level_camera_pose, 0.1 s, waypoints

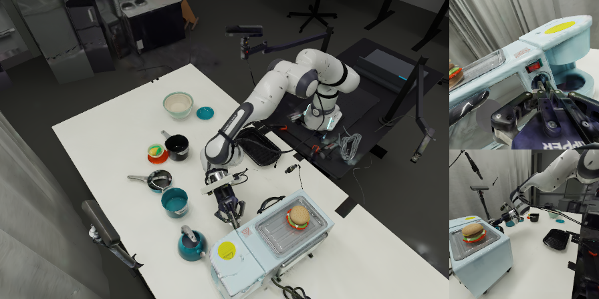R 49 1074 475, 36 22 -91, -88 39 -25, 9. Camera 1219, 0 79 62, 100 0 0
R512769369536522409412539475009

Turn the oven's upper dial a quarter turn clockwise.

R511768369536521409427567487000
